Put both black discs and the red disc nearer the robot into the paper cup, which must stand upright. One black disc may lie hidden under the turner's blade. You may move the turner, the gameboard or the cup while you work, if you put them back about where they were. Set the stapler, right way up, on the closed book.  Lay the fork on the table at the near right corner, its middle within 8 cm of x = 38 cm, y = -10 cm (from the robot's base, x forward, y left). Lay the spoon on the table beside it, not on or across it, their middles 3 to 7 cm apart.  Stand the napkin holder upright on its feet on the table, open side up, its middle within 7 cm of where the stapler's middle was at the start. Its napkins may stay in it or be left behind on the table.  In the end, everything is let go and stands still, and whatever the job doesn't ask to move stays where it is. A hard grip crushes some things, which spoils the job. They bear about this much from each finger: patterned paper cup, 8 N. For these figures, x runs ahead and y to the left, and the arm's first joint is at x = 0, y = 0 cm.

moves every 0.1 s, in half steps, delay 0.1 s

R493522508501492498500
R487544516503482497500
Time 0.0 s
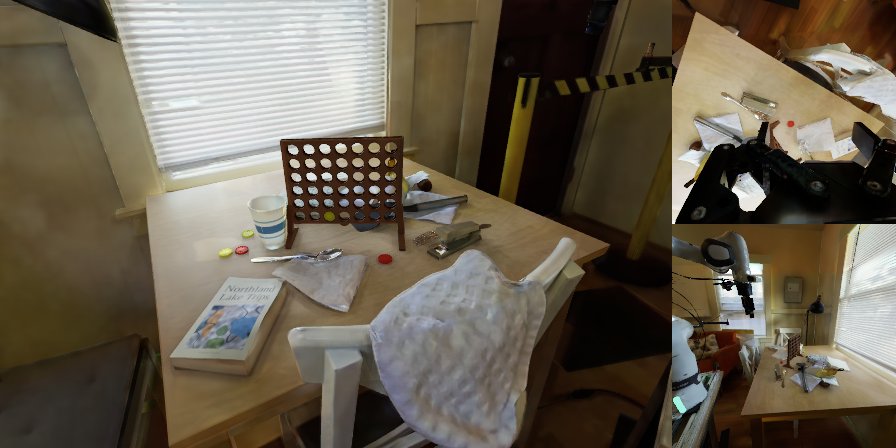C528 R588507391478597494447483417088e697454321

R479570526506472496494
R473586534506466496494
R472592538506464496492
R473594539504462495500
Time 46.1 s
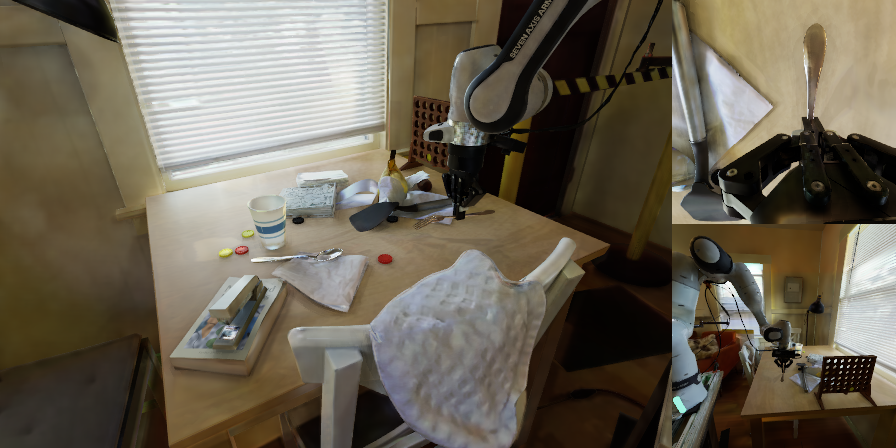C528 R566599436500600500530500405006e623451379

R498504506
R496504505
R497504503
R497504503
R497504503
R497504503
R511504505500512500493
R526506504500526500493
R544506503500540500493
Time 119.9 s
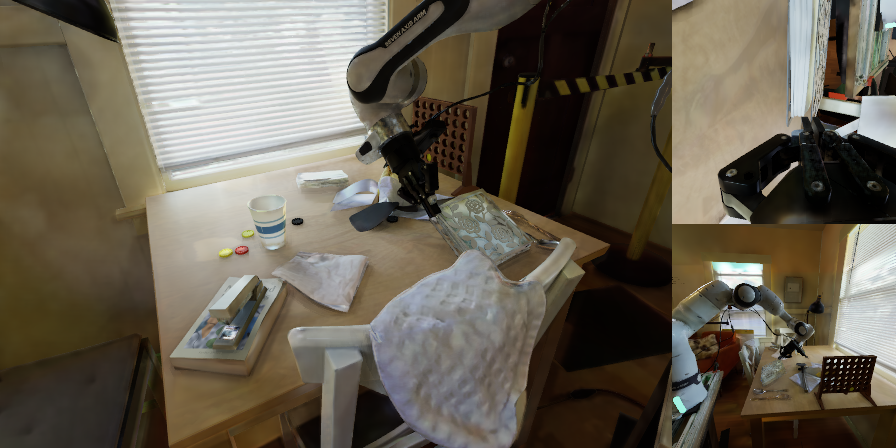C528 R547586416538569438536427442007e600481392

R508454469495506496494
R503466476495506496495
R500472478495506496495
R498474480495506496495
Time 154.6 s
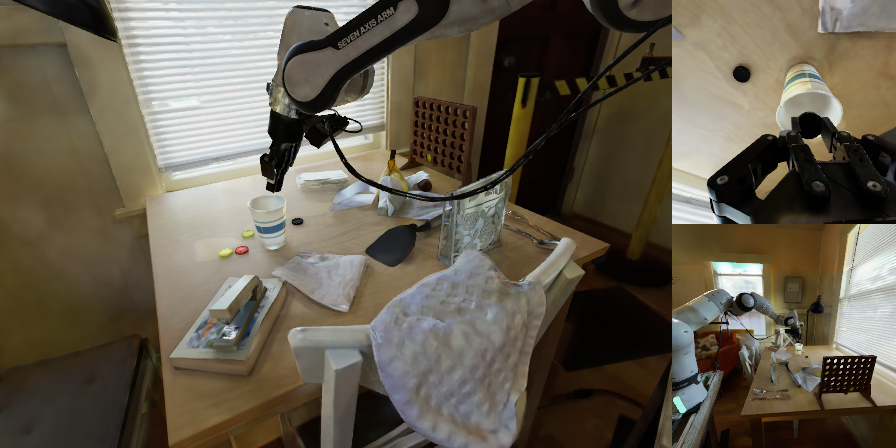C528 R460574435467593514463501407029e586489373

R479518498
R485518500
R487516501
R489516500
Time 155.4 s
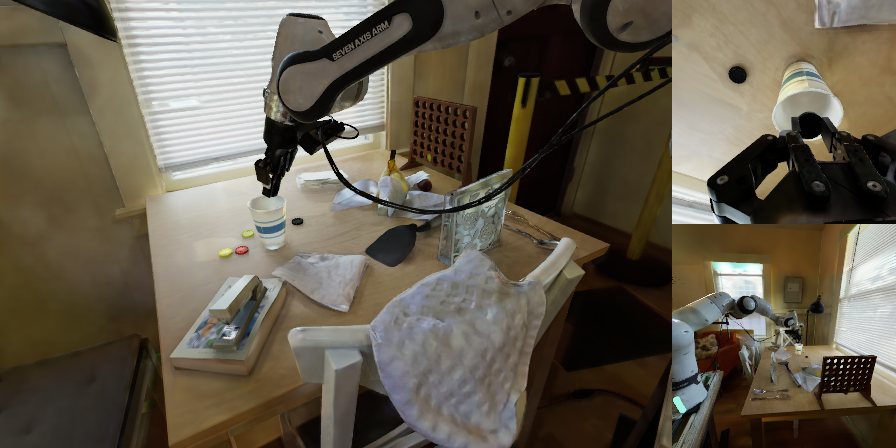C528 R458577434468594515461501408029e584493373

R494492500
R498492499
R502494501
R504498502
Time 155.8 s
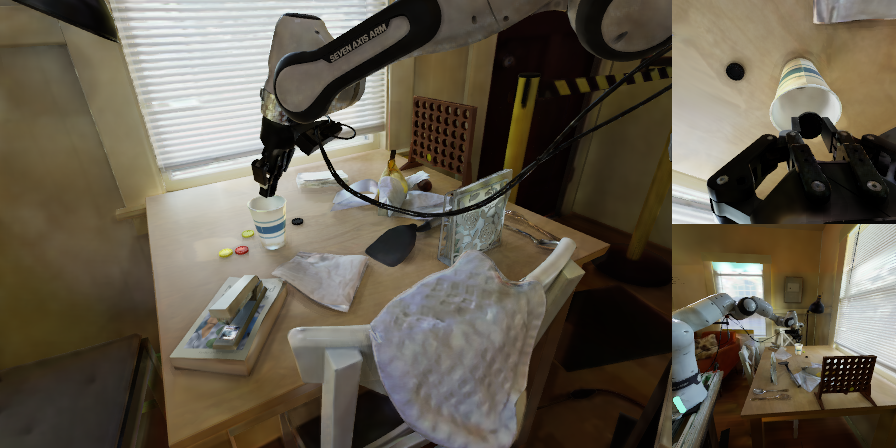C528 R457576434468594515461501408029e584495373

R504500500
R504500500
R504500500
R504500500
R504500500
R504500500
R504500500
R504500500
R504500500
R497516501
R492530503
R485544505
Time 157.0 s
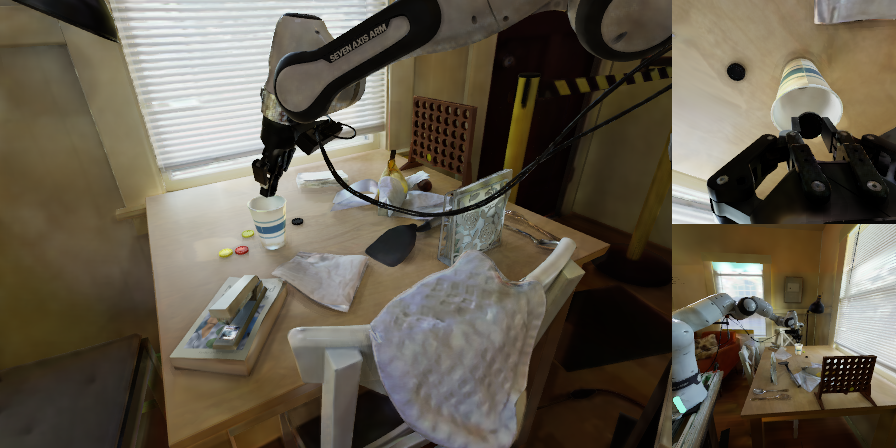C528 R457577435468594515461501408029e583495373

R481552505
R476542505
R474536507
R474528507500498506490
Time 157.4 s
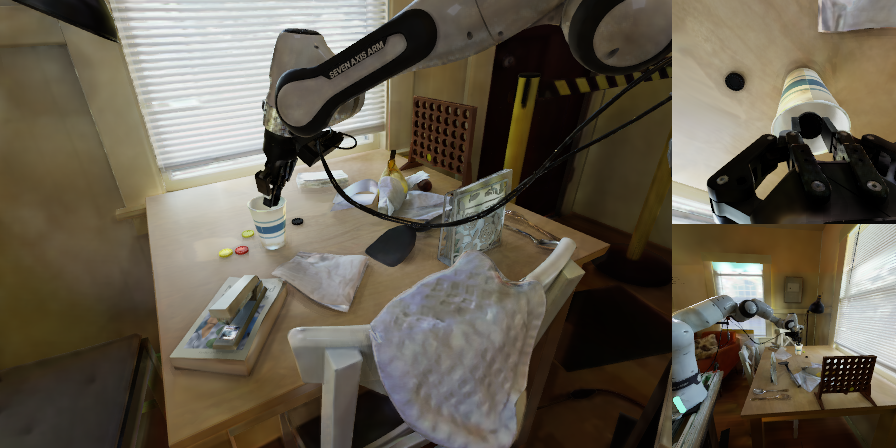C528 R458583435470594515461502408029e583498374

R474524505500498506490
R475516503500498506490
R475514503500498506490
R475516503500498506490
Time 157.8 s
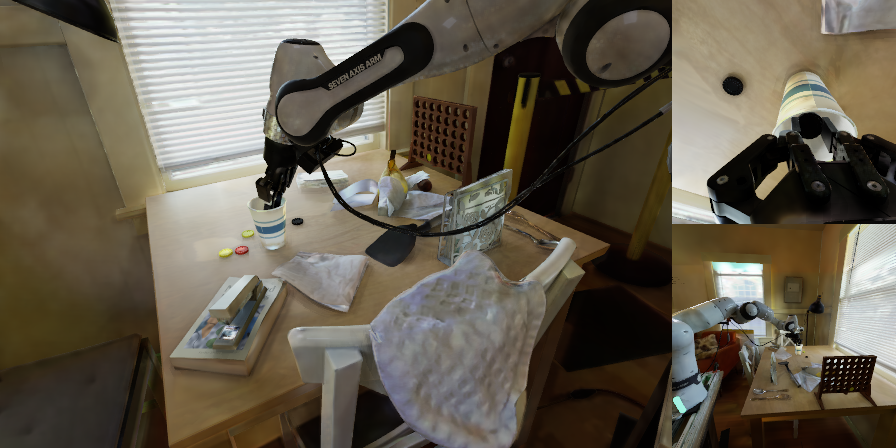C528 R458587435471594515460502408029e582501374

R476518501500498506490
R478520502500498506490
R478516502500498506490
R477510504501498507490
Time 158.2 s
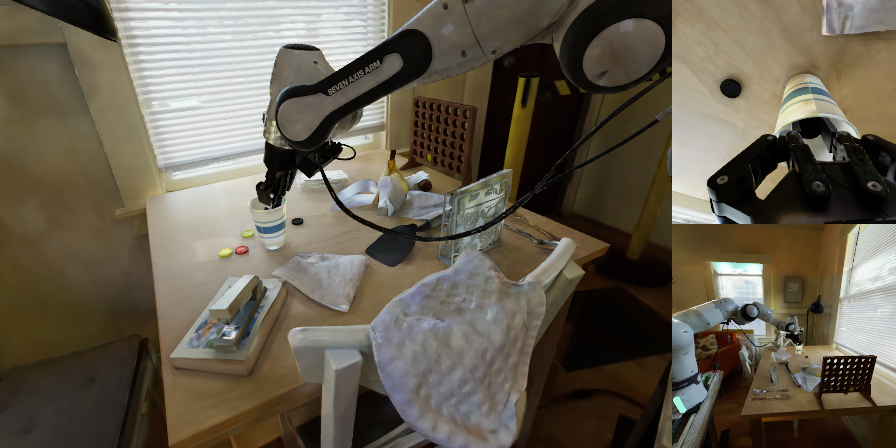C528 R458589435471595514461502408029e582503375

R475504503501498507514
R475502503501498507513
R477500504501498507513
R477502504501498507507
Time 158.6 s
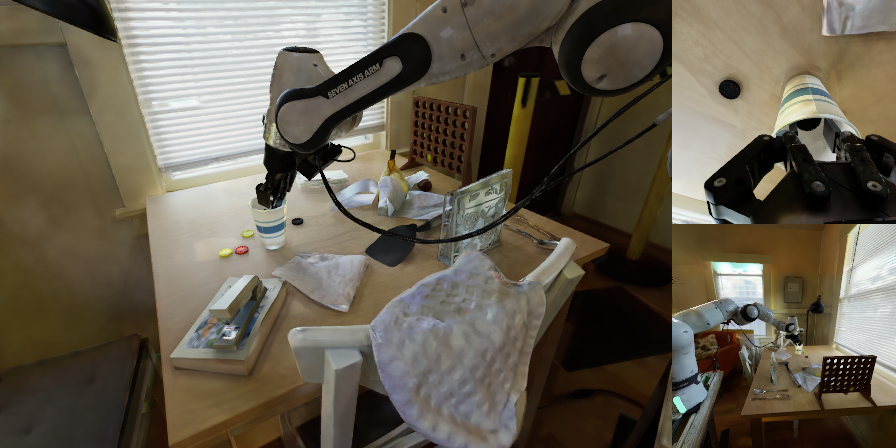C528 R457590435471595514461502408038e582504375

R481502503501500507500
R486502503
R493502501
hold
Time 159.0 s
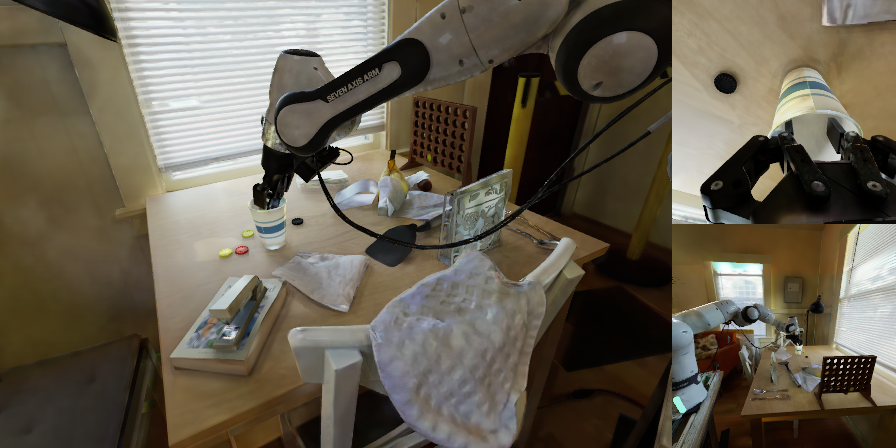C528 R455590436468594515461501408042e582506376

hold
hold
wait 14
R503476499
R503454499
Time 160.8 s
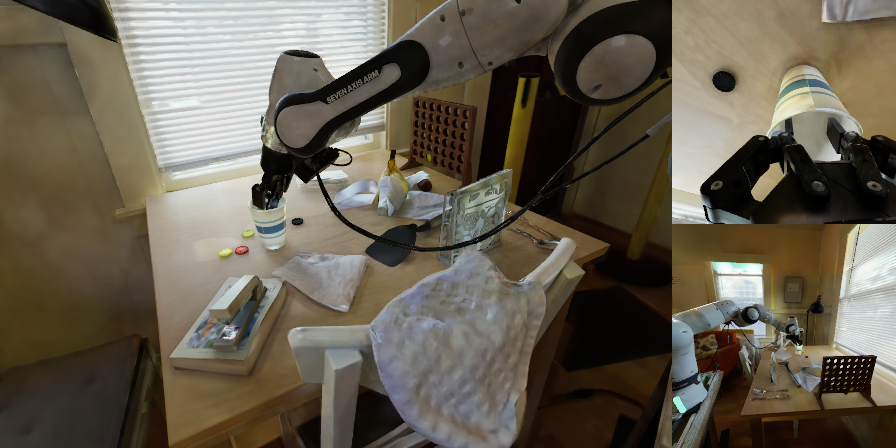C528 R454590436467593515461501408042e582506376

R508430497
R516416493
R530428512
R541446532
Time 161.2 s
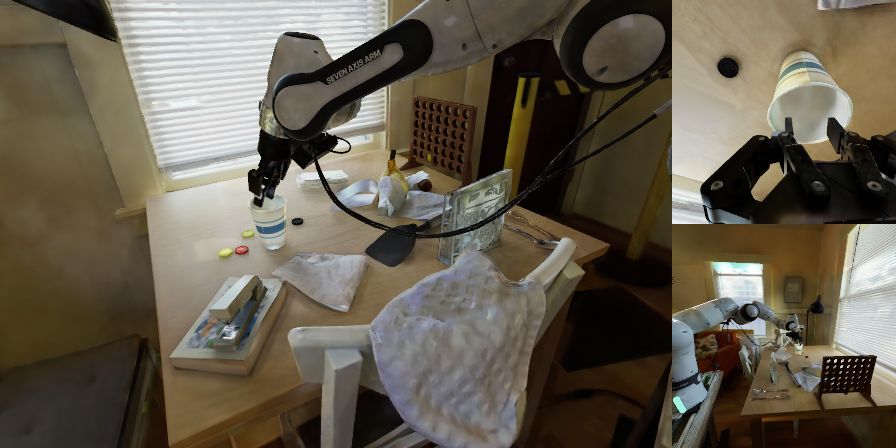C528 R453581436465592515460500408042e582502376

R548478556502498496500
R550500574
R548514584503494499505
R540518588504494502505
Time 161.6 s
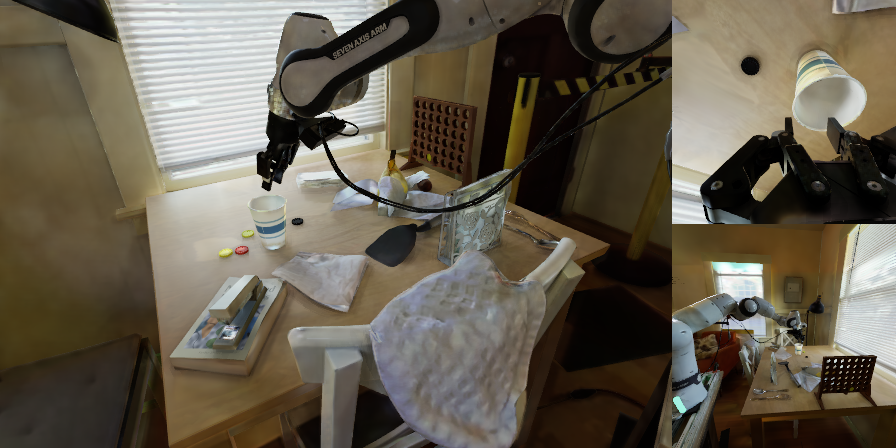C528 R459576444466593516459500409042e585496377

R531524582502494505506
R524528574500494506500
R515546560500494506500
R506562548500494506500
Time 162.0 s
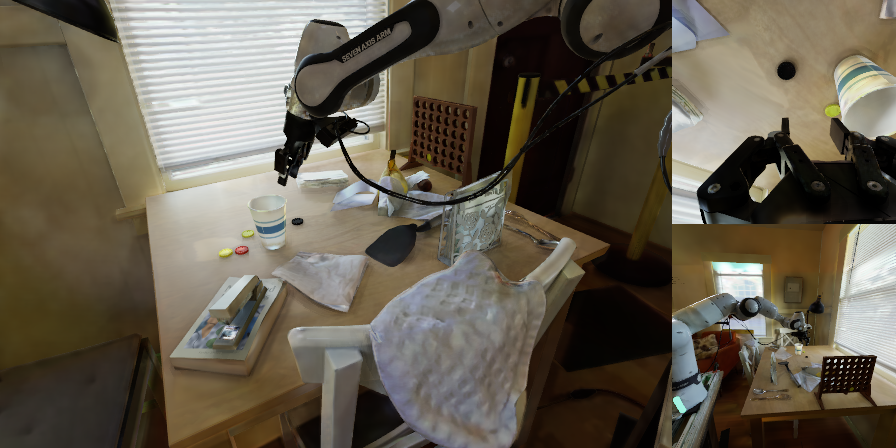C528 R466579456466593517459501409048e587496382

R498556532502494505500
R489560517502494505500
R483554510500494504500
R482550508500494504500
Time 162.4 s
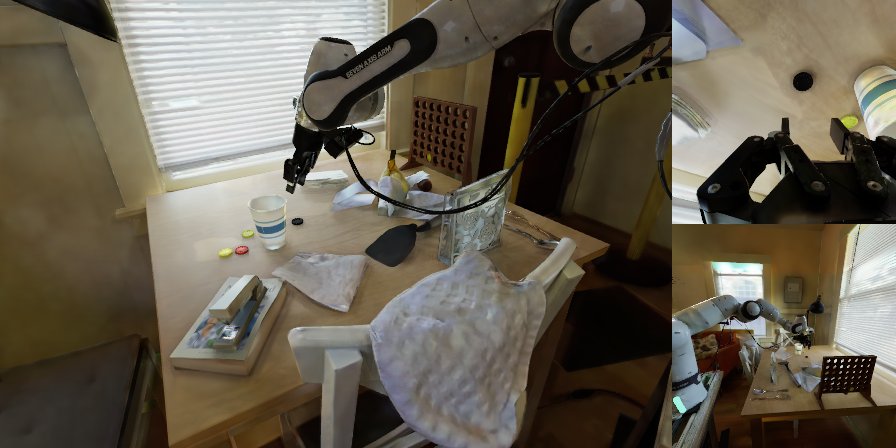C528 R469587460466592517459502409048e587499385

R481544510500494506500
R479536513501494507500
R479530513501494507500
R479526513501494507500
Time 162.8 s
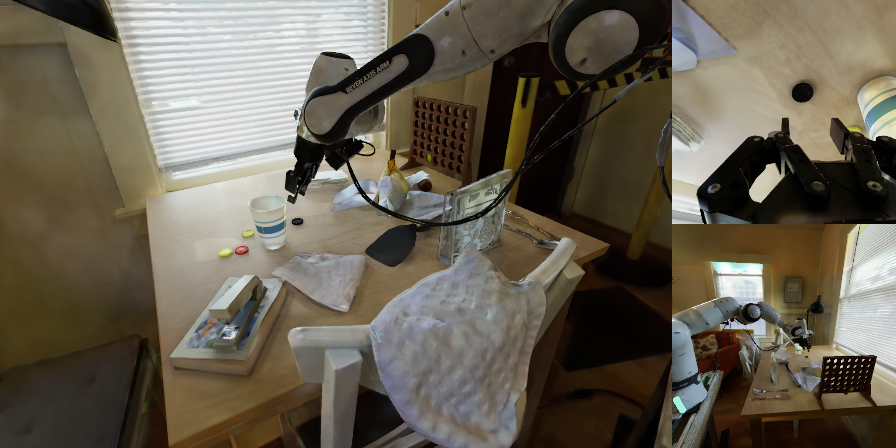C528 R469593460466593517459501409048e586502385

R480524511500494506500
R480524511500494506500
R480524511500494504500
R479520513502494505500
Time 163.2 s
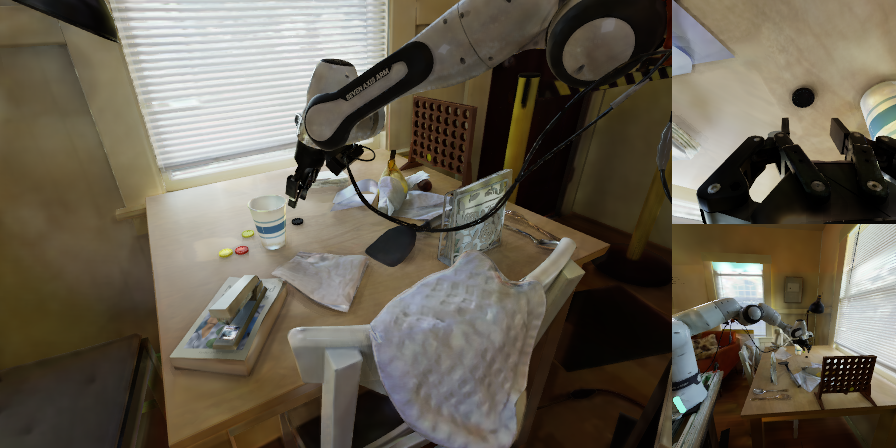C528 R469596460466593516459501409048e586504386

R480516511502496505500
R482510512502496505500
R482508512500496504500
R482506512500496504500
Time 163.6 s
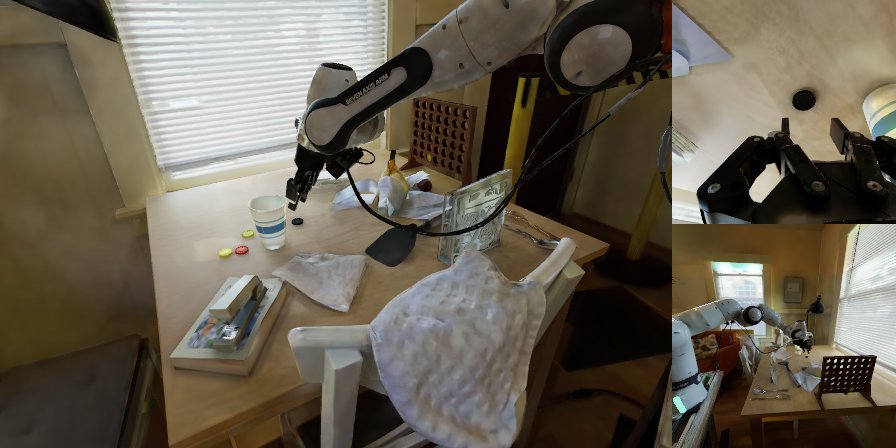C528 R469597460466592517459501409048e586506386

R482506512500496504500
R483504510500496504500
R484494508500496504500
R483484504502496505500
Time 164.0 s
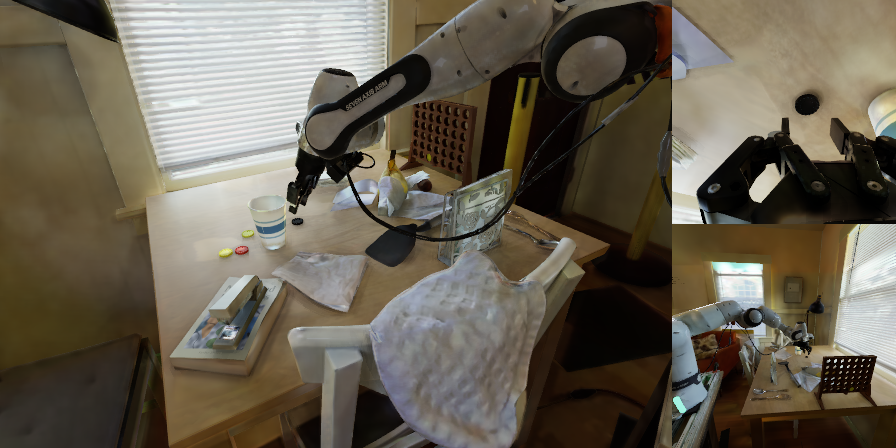C528 R468600461465592516460501408048e586509387

R485478500
R490478498
R494486498
R502494496
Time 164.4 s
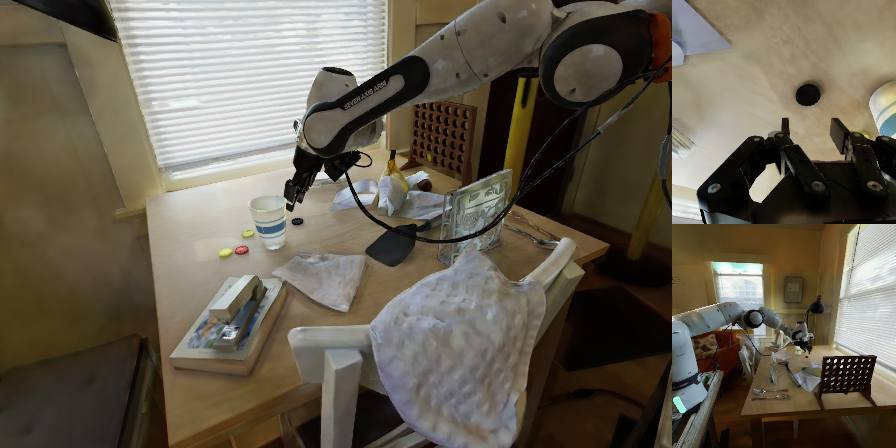C528 R466598462463591517461501408048e586511387

R504500495
R506502496
R506502496
R505502498
R505502498
R505500498
R505500498
R505500498
R504498500
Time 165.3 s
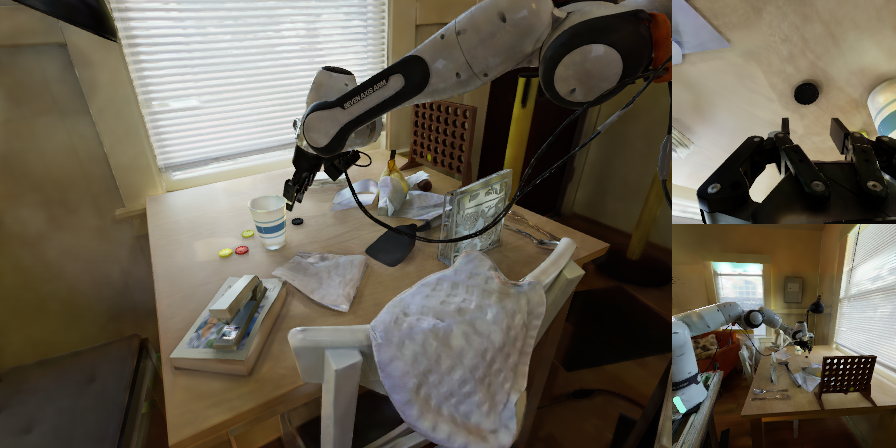C528 R466598462463591516461501408048e586510387

R503496499
R501494498
R500496500
hold
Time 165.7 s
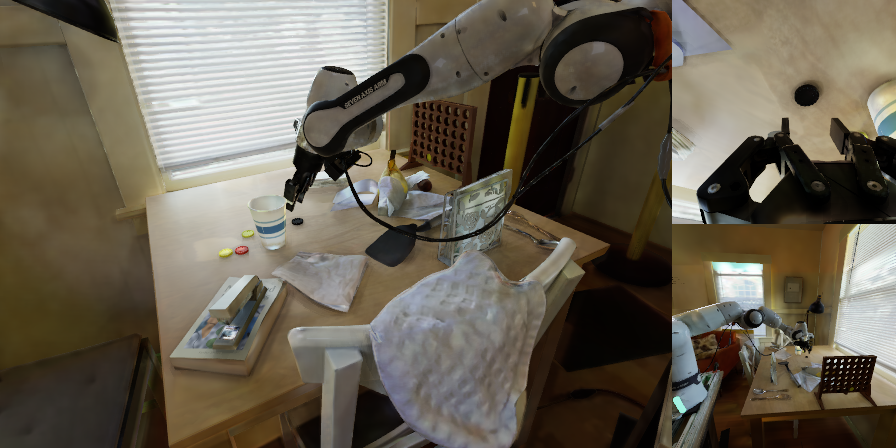C528 R466598462463591516461501408048e586510387

hold
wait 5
R498514499500500496500
R498530499497500492500
R498544499497500490500
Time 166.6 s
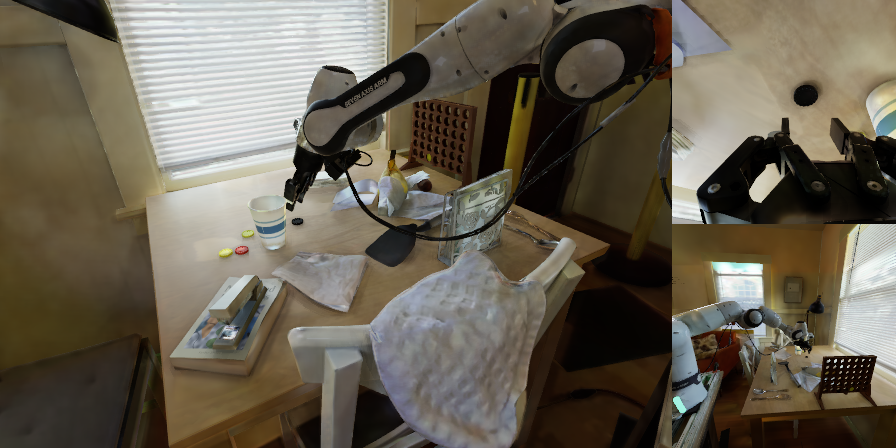C528 R467598461464592515462500408048e586510387

R494554504497500490500
R493556512
R492554519e507598516
R494544519504506500500e507582514
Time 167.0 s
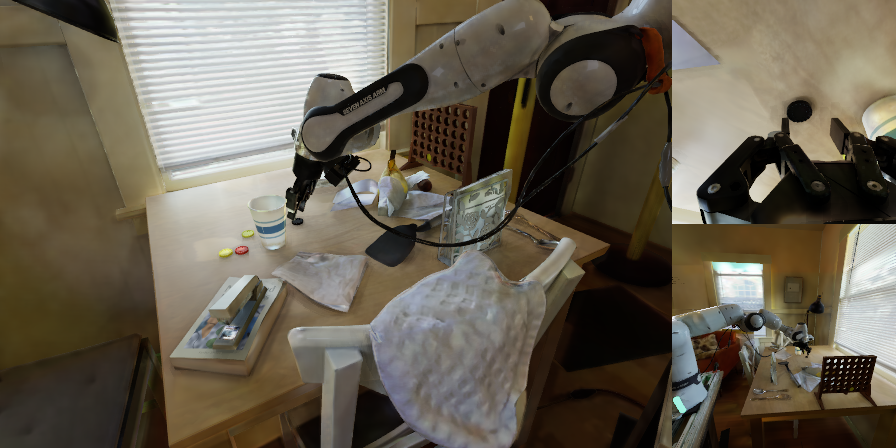C528 R467604459467594512463499407048e586515388

R493532517504506502500e507566509
R492520514502506501500
R490510513504506502500
R492508514504506502500e506542507
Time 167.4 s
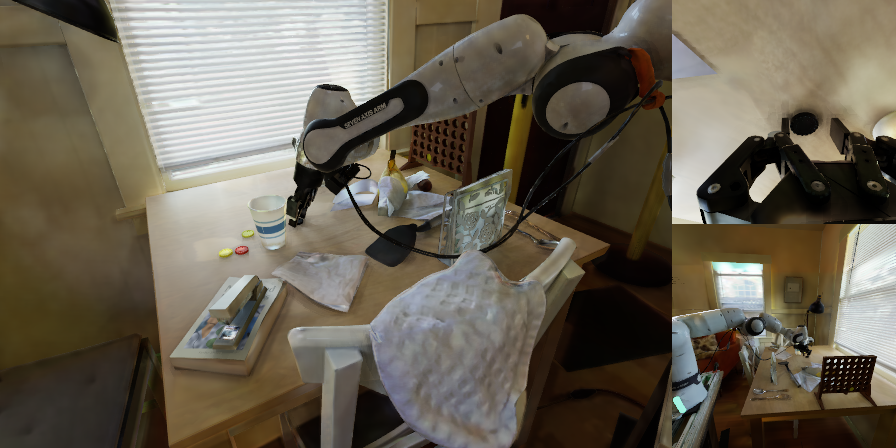C528 R467609459468594512463500407048e586521389

R495508511
R497508512502504501460
R495506511502504501460
R495506511502504501460
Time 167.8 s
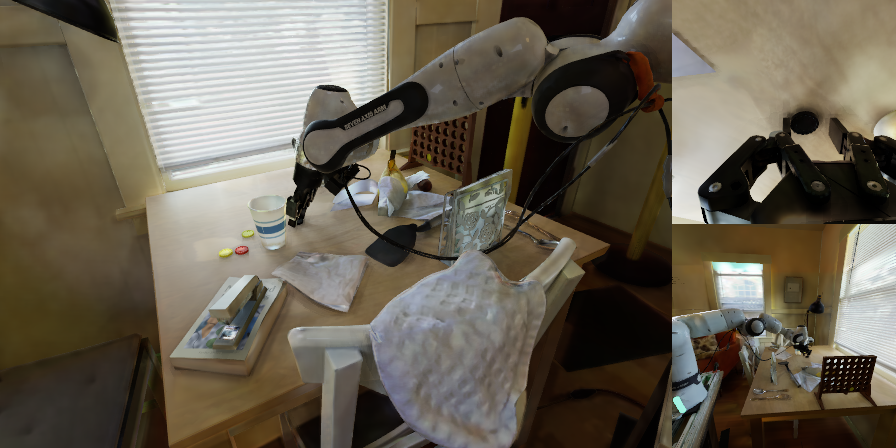C528 R467609460468594513463500407041e586522389

R494502510502504501463
R492504503501502503471
R493502501501502503471
R494502500502500501471
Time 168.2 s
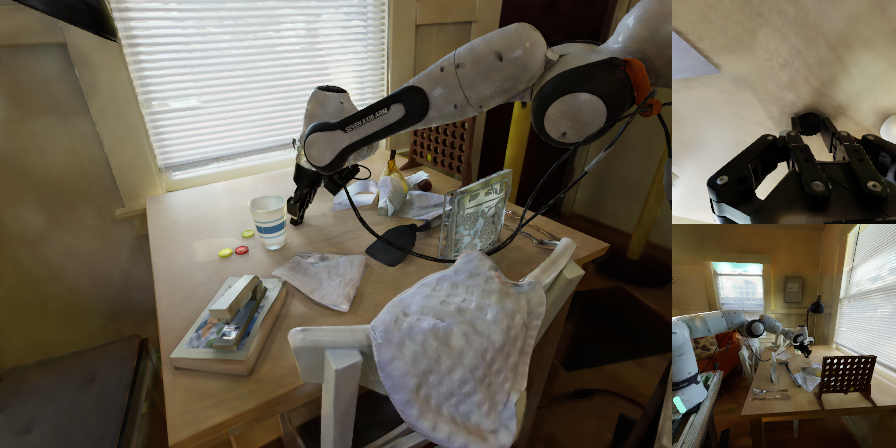C528 R467609461468594514461501408029e587524389

R496502500e502516501
R496502500
R496502498
R498502499
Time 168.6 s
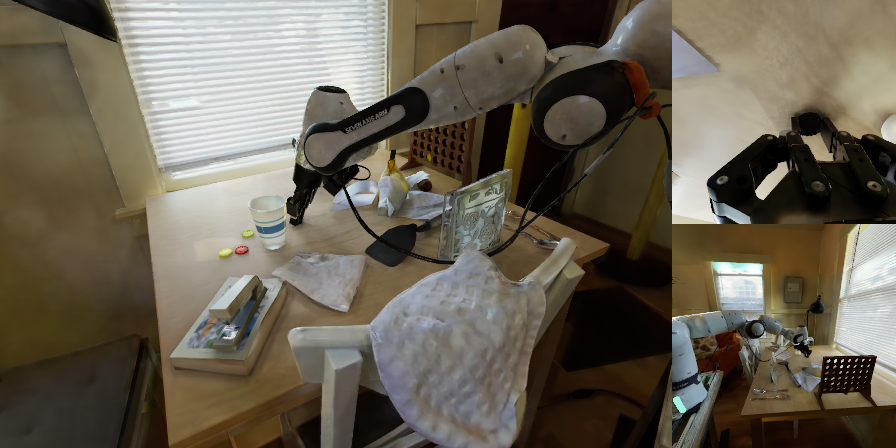C528 R467609461468594514461501408029e587525390

R498502499
hold
hold
hold
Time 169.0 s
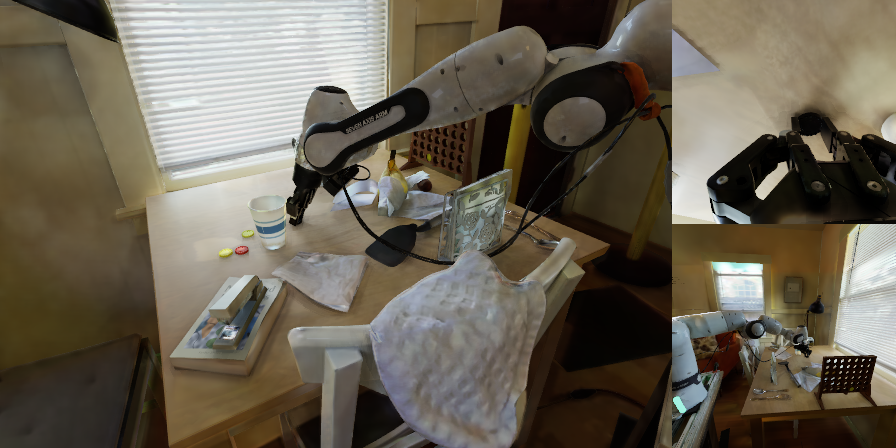C528 R467609461468594514461501408029e587525390

R498486499
R498470499
R499450497
R499430497
R499418497
R501410498
